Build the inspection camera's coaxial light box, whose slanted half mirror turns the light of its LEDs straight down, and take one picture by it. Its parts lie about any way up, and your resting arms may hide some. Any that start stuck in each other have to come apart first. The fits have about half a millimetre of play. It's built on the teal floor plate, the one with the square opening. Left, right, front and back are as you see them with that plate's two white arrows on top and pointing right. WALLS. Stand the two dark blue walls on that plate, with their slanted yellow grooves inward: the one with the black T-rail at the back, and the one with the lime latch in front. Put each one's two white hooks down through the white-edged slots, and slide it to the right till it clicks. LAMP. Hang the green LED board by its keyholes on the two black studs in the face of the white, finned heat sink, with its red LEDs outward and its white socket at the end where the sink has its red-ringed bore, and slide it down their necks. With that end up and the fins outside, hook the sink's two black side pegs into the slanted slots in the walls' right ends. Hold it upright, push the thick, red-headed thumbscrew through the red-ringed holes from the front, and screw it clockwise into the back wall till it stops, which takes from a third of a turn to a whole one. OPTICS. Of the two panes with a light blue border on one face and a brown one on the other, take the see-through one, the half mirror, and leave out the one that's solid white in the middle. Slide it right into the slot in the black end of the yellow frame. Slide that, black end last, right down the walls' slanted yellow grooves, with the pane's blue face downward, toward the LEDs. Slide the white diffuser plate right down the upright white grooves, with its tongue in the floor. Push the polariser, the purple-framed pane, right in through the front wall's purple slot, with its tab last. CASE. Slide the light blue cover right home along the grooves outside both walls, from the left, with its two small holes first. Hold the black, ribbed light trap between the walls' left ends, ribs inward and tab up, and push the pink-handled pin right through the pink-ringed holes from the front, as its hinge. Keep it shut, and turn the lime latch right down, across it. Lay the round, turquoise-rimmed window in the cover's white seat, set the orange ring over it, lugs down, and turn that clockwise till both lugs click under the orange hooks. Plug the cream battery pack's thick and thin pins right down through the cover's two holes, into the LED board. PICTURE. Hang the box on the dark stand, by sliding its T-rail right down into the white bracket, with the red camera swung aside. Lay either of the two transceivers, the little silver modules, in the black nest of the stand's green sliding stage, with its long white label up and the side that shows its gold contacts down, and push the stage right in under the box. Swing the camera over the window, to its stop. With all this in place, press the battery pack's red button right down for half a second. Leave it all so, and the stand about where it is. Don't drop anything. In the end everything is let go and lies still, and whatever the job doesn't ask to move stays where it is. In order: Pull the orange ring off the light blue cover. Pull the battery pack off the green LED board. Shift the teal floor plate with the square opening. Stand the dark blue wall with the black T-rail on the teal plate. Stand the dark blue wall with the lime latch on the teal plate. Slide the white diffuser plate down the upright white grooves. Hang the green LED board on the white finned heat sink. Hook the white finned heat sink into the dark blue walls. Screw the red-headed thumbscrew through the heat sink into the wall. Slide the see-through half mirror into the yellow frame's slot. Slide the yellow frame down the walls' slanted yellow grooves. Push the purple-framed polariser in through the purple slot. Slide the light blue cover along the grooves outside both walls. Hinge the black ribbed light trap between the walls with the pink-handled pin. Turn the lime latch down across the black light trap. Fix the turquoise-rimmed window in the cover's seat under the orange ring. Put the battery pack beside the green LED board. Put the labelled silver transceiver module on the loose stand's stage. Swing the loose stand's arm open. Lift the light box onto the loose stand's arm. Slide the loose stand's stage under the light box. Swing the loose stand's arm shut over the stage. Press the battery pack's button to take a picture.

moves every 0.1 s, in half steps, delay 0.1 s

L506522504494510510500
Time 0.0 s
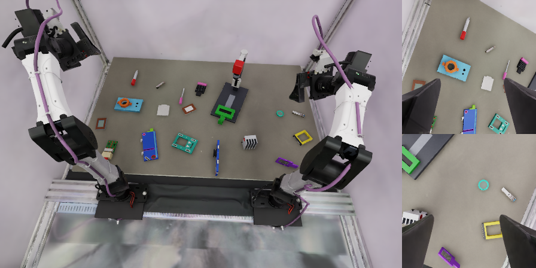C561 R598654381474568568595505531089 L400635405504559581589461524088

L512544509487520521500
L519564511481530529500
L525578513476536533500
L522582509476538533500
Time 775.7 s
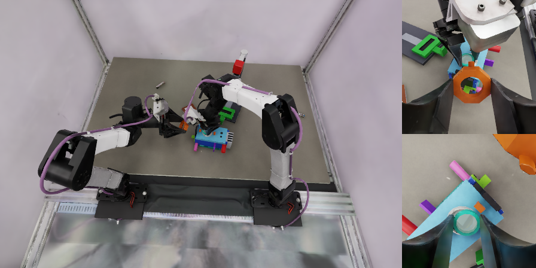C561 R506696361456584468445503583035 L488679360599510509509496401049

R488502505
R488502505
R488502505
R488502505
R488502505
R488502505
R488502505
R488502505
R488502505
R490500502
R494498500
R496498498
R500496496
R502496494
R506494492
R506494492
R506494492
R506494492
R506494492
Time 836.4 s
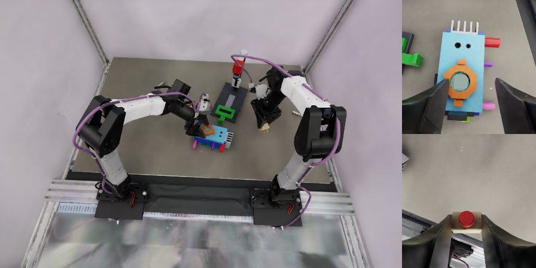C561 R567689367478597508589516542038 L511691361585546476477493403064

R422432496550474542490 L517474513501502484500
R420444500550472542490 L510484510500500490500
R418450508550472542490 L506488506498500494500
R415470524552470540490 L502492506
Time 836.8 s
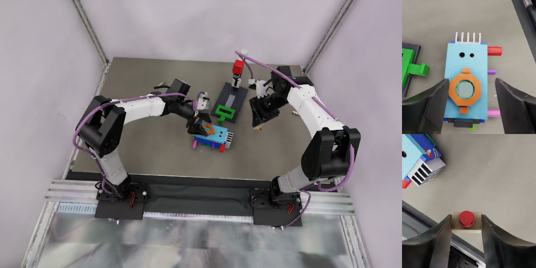C561 R558681364461589523582523552038 L513688362588541476475497403064

R412484534552468540490 L500496504
R410490540554466540490 L500498506
R410488544558466541490 L500500504
R412478540560464541490
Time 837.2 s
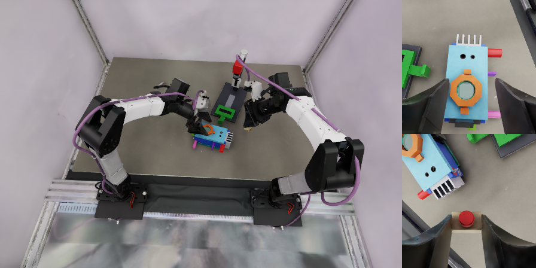C561 R548683365445578530572527564038 L513688362588540476476496403064

R412470536564462541490
R413460528564460541490
R415456518566460541490
R418454506564458541490
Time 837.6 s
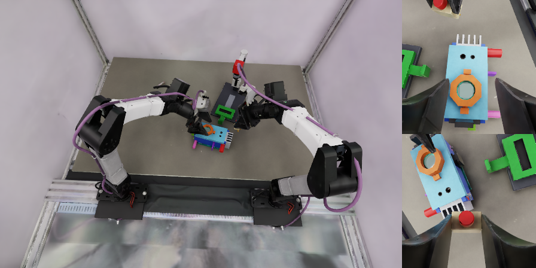C561 R538684366430562534559525577038 L513688362588540476476496403064

R422450496566458541490
R429446487564458537490
R437446485560460535490 L500504500
R445446485555464529490 L500504500
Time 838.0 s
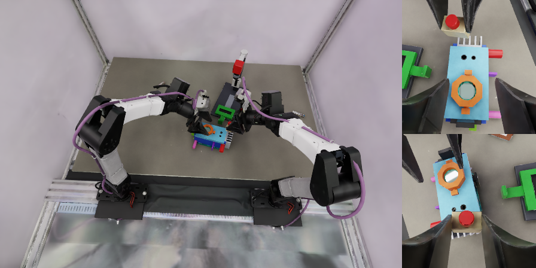C561 R530684363417545532544519588038 L513687363588540476476496403064

R457460490547472524490 L500504500
R470472491539478518490 L500504500
R478482495535482514490 L500506500
R482486497531484513490 L500506500
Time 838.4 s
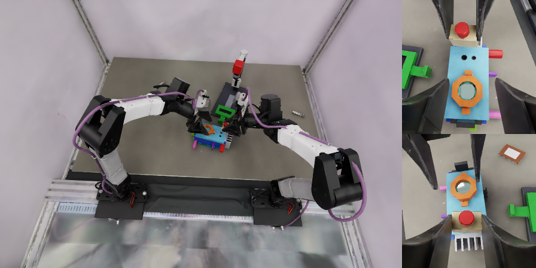C561 R526683361411536529536513593038 L513687363588540476476496403064

R482490497529486511490 L500504500
R484494495526486509490 L500504500
R484496495524488509490 L500506500
R486492495522488507490 L500506500
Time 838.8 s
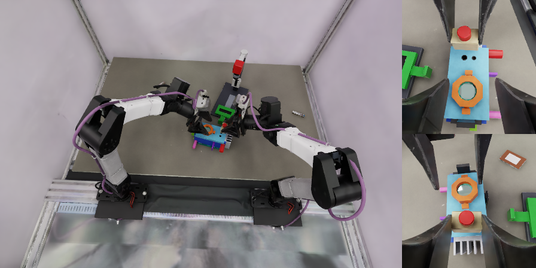C561 R525684361410533529533509594038 L513687363588540476476496403064

R486488497520490507490 L498506500
R488484499520490507490 L500504500
R488486497520490507490 L500502498
R488488497518490505490
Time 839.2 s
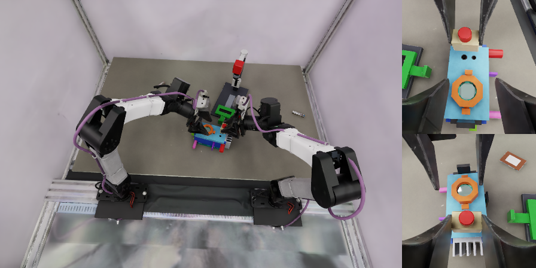C561 R525684361409531529532508594038 L513687363588540476476496403064

R490488496516492505490
R492486502514494503490
R496488504510498504490
R498490504506500502490
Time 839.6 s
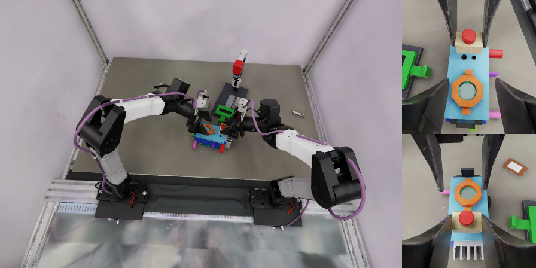C561 R524683360408528527529503596038 L513687363588540476476496403064

R500496502
hold
hold
hold
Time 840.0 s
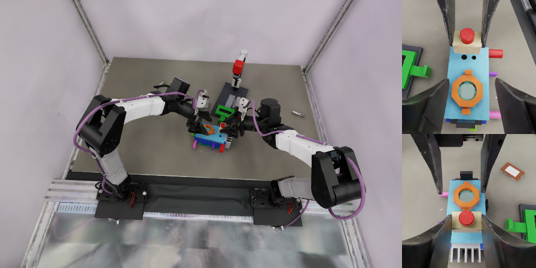C561 R524683360408527527529502596038 L513688363588540476476496403064

hold
R502508498
R500514498500500498490
R500518498
R500518500
R498520504502498498490
R500520504
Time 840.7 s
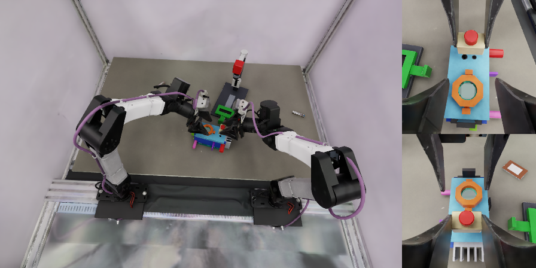C561 R524685359408528526528502596038 L513688363588540476476496403064

R498516506
R500510504
R500504504
R500506502
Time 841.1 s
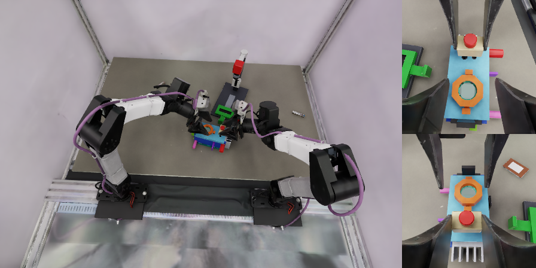C561 R524686360408528526528501596038 L513688363588540476476496403064

R500506502
R500506502
R500506502
hold
hold
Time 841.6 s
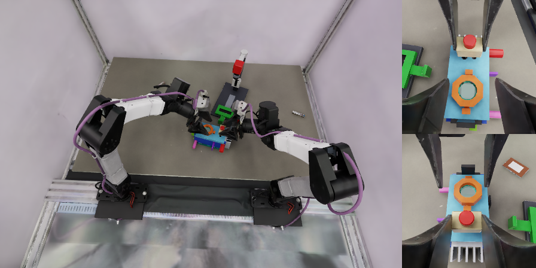C561 R523687360408528526527502596038 L513688363588540476476496403064

hold
hold
R498502502500500502490
R498506502500502506490
R498506502
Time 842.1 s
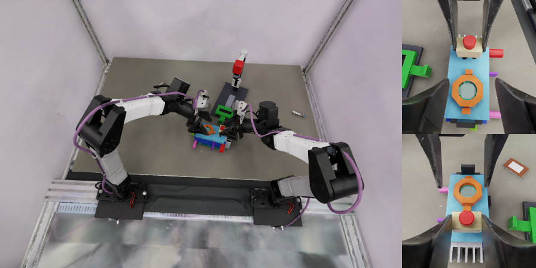C561 R523687360407528526527500596038 L513688363588540476476496403064

R498504500
R498496502
R500494502
hold
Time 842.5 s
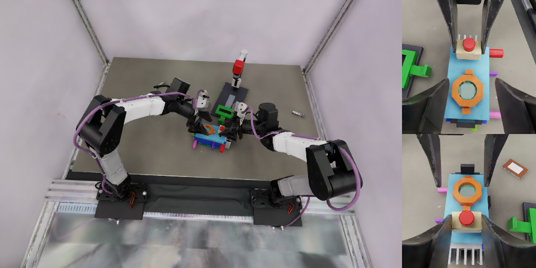C561 R523688360407526527527499596038 L513688363588541476476496403064

hold
hold
hold
hold
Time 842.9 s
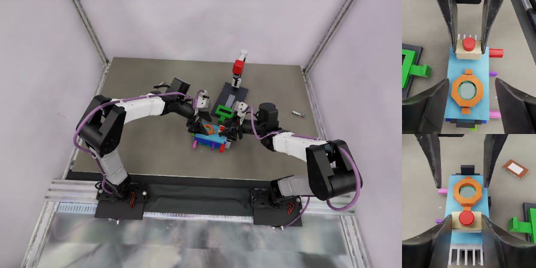C561 R523688360407526526528501596038 L513688363588541476476496403064

hold
hold
R500502502
R500506502
R500506502
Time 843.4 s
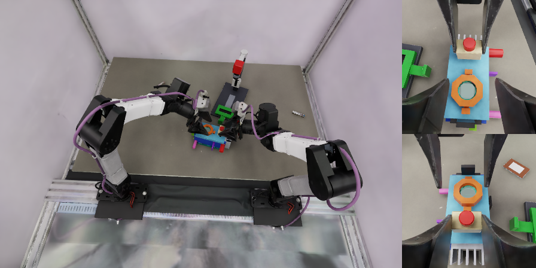C561 R523688360407526526528502596038 L513688363588541476476496403064

R500506502
R500506502
hold
hold
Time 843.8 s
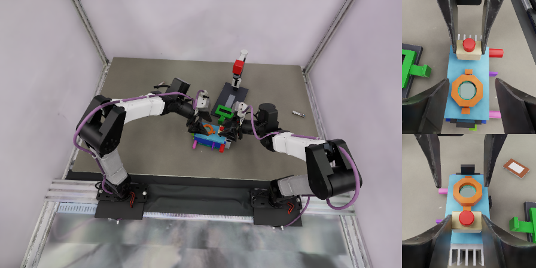C561 R523688360407526527528502596038 L513688363588541476476496403064

hold
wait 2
R500502500
R500506502
R500506502
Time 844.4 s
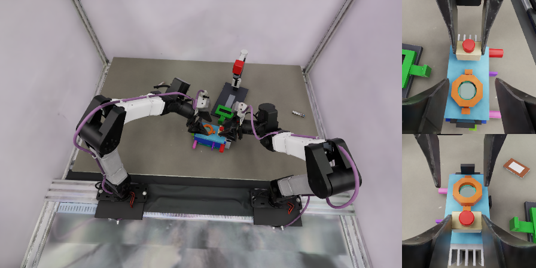C561 R523688360407526526528502596038 L513688363588541476476496403064

R500508502
R502508500
R502510500
R502510500
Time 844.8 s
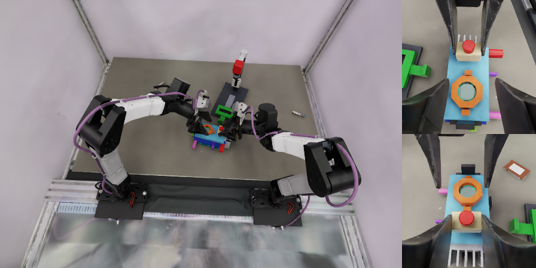C561 R523688360407525526527501596038 L513688363588541476476496403064

R502510500
R502510500
R504510500
R504510500
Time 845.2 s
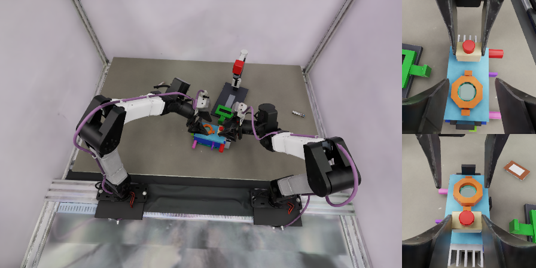C561 R522688360406524526527501596038 L513688363588541476476496403064

R504510500
R502510500
R502510500
R502510500
R502510500
R504510500
R502510500
R502508500
R502508498
R504506500
R506506500
R506504500496504498490
R508502498
R508502498
R506504498
R502492504
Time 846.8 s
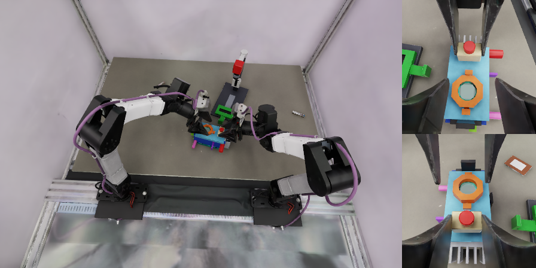C561 R523691360408527527529503596038 L513688363588541476476496403064

R498488504
R496488506
R494490506
R494490506
R494488506
R494486506506500502490
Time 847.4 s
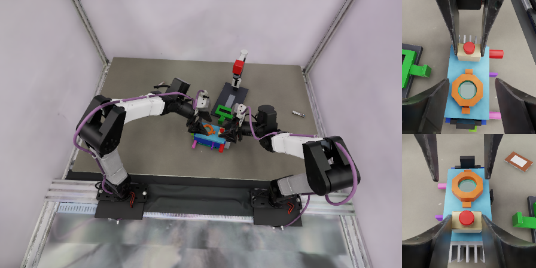C561 R523692360408528527529504596038 L513688363588541476476496403064

R494484506506500502490
R496484506506500502490
R498484508506500502490
R498486508506500502490
R498486508506500502490
R496486506
R498486506
R498486506
R498488506
R498488506
R498492504
R498494504
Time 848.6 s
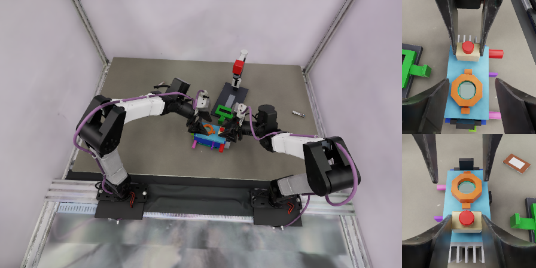C561 R523690360408527528529503596038 L513688363588541476476496403064

R498494504
R498494502
R498496502
hold
hold
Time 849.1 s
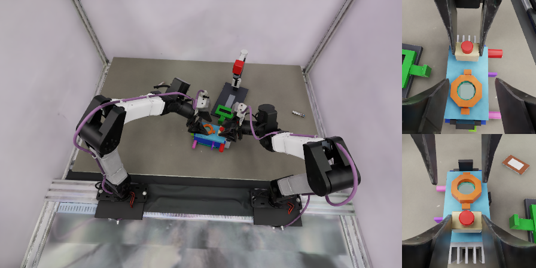C561 R523690361408527528529502596038 L513688363588541476476496403064

R502500502498500500490
R502502502496500498490
R502506500
R502514498498498498490
R504522494
R504526492498498500490
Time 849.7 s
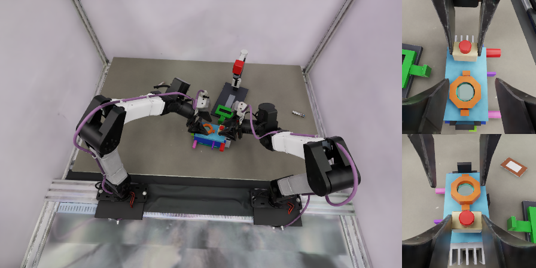C561 R523689361408526528529502596038 L513688363588541476476496403064

R504530492
R502536490498494500490
R503536486496496500490
R505538482494496498490
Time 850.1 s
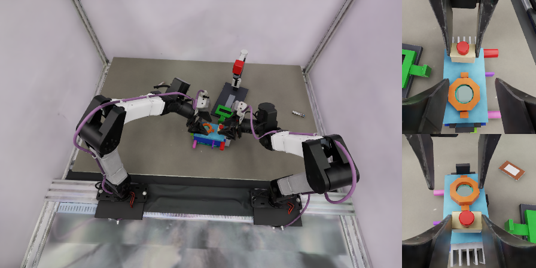C561 R522689363407524527528499596038 L513688363588541476476496403064

R507536480492498496490
R507538480490498496490
R507538480490498496490
R507538480490498496490
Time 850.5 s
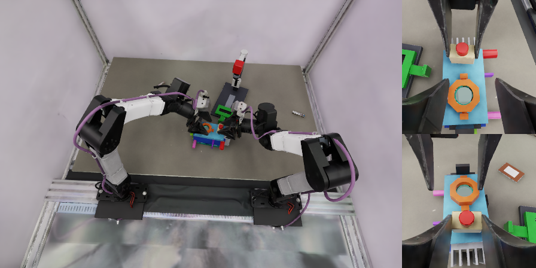C561 R522689363407523527528498596038 L513688363588541476476496403064

R507536480490498496490
R505532482490498496490
R505532484486500497490
R505528486484500497490
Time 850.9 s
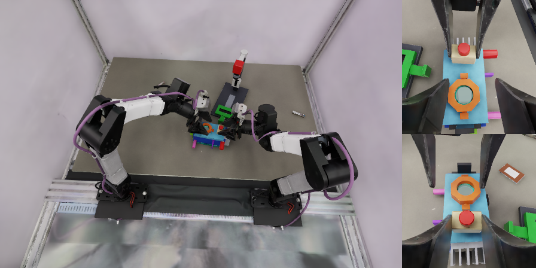C561 R523691362406523527527496596038 L513688363588541476476496403064

R503518488488500497490
R503518488488500497490
R503518488488502497490
R504516490488502499490
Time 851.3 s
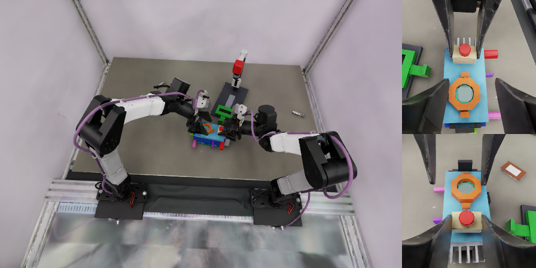C561 R523691362406523526526496596038 L513688363588541476476496403064

R504514490488502499490
R504514490490502498490
R502514490490502498490
R502514492490502498490
R502514492490502498490
R500506496
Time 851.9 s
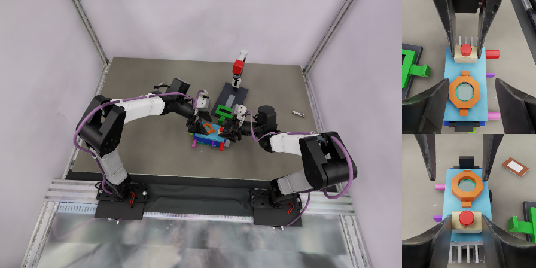C561 R523692361407524527527499596038 L513688363588541476476496403064

R498502496
R498502496
R498502496
R500502496
R498502496
R498502496
R498502496
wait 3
R500502498498498500514
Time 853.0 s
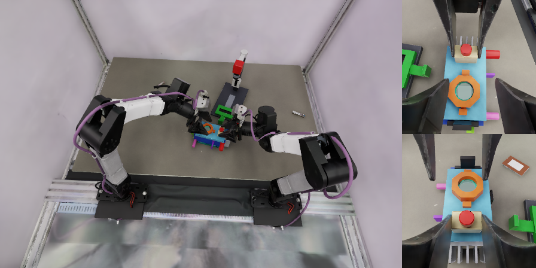C561 R523692361407525527528500596038 L513688363588541476476496403064

R500502498498498500512
R500502496498498500510
R494486508508498502500
R494484508510498502500
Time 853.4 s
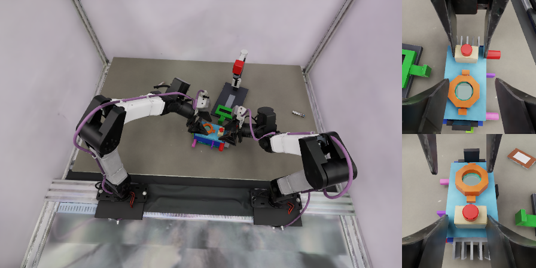C561 R524694360407527525527504596049 L513688363588541476476496403064

R496486508510498502500
R496486510510498502500
R498486510508498502500
R496488508508498502500
R496488508506498502500
R496488506506498502500
R496488508506498502500
R498488508506500502500
R496488508506500502500
R498488508506500502500
R498488508506500502500
R498488508506500502500
R498490506506500502500
R498490506
R498490506
R498490506
R498490506
R498492506
R500494504
R500496502
hold
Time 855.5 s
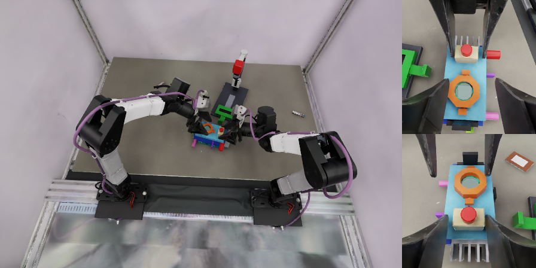C561 R523693360407526526527502596049 L513688363588541476476496403064

hold
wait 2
R508480498 L500494500
R516460495 L498488502
R530442491 L500482502
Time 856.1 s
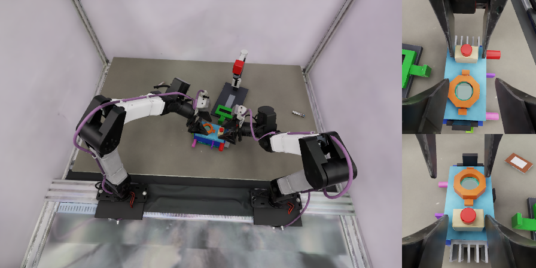C561 R524692360407525526527502596049 L513688363588541476476495403064

R543434488 L500474502
R548456494494502494500 L502468504
R544478498488502491500 L504462506
R540494504483502489500 L520464533510488502500
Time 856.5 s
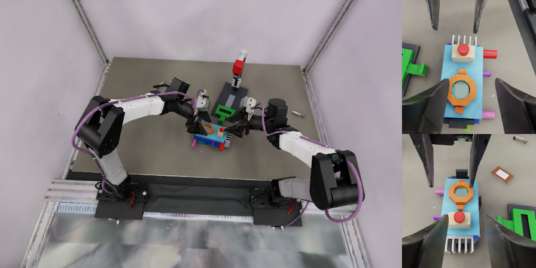C561 R530678363407523530529495595049 L513686362588541476476494403064

R540500506483504489500 L531468557518476507500
R545508526485508487500 L537472572520466509500
R548518544487512483500 L542472578522462507500
R551528560487514481500 L542474578522462505500
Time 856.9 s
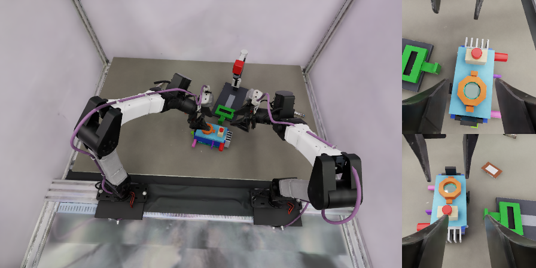C561 R536675369410528533533495594049 L515683368588546487486500401064

R540530540487510483500 L531478565518470503500
R542530544489512480500 L531474567518470499500
R544532550489514478500 L533472569516468497500
R551530566491518474500 L537468572518464495500
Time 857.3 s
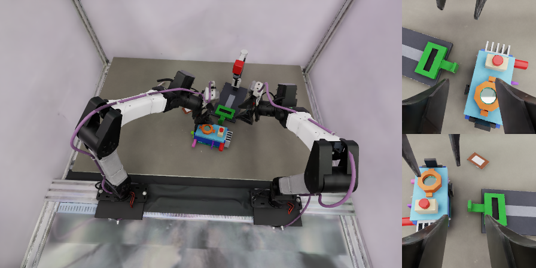C561 R541676377413534536537494593049 L518681374587549502499506400064

R559536571489520473500 L542460576518460493500
R563540569487518471500 L544458578518458491500
R563540561487516473500 L542460576518460489500
R569542557485516471500 L542462580515458487500
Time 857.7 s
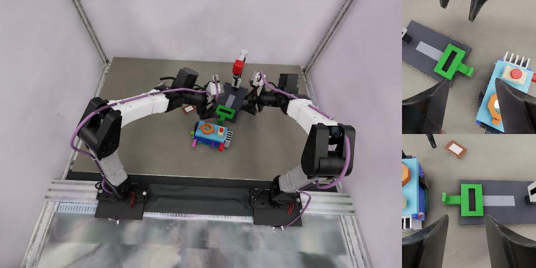C561 R548678391421543543543491590049 L521676381586547519514513402064

R574546551485514471500 L542466584515458485500
R572544545483514471500 L540470582513460485500
R578548540483512471500 L542470584513458481500
R580552534479510471500 L544468586515458477500
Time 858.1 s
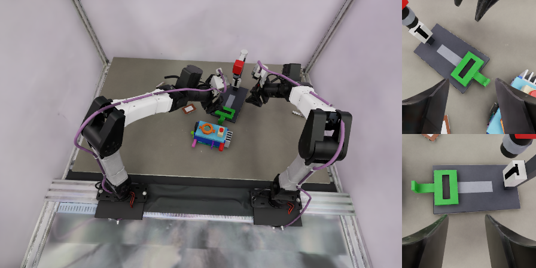C561 R557681401429553546547488587049 L525673389583543534530517406064

R575550524479508473500 L544468580515460477500
R583550516479508475500 L544466578515462475500
R588550504477506475500 L542462574513462473500
R596548501477504475500 L542458576515462471500
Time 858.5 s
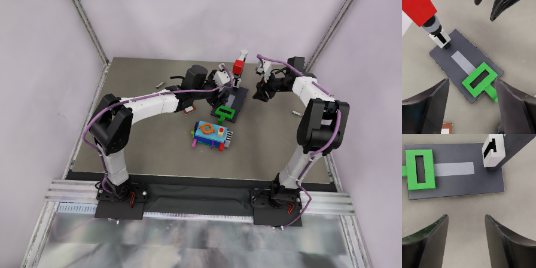C561 R568685408437562546550487586049 L529671396580536548544519412064

R574542495479502481500 L533464563513470475500
R571544485477500483500 L531464559511470473500
R573548477475500483500 L529462557511470471500
R587546482475500481500 L533458561513468469500
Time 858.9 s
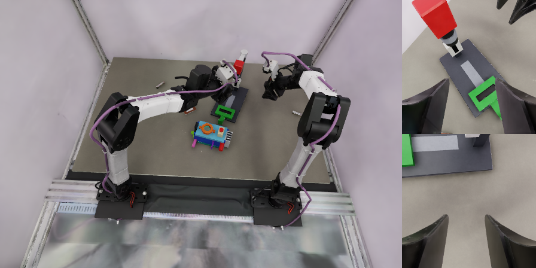C561 R579688411442569544550487586049 L531669402576529558556517419064

R573542481477500485500 L530462551511474473500
R573546473475498485500 L528464549511472471500
R570546465473496487500 L524460547511472469500
R582548466471496485500 L526456551510468465500
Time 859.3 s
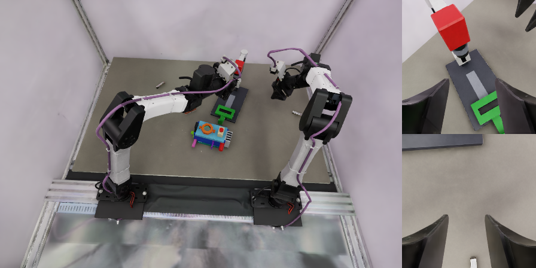C561 R590691412448574541549487586049 L534666407571522567565515426064

R568542465475496489500 L524462543509474472500
R568546455471496489500 L522462543509474470500
R566546447470494491500 L520462541508474468500
R572542449470492491500 L520460543510472465500
